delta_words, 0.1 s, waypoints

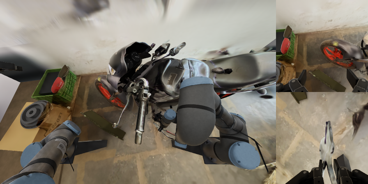R 206 978 78, -6 97 -24, 65 22 73, 28. L -608 333 292, -2 86 50, 100 1 2, 87. Camera 1567, -2 90 44, 100 2 0

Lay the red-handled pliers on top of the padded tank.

R right 8 up 130 away 4 tipaway 1 cw 8 tipright 1 close 28
